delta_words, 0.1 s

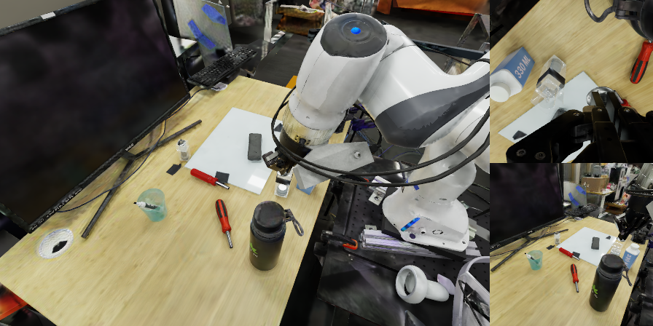R 91 448 386, -9 97 24, -92 1 -39, 9. Camera 717, 0 74 67, 100 0 0

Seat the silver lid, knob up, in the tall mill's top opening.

R right 18 down 4 away 47 tipnear 1 close 9
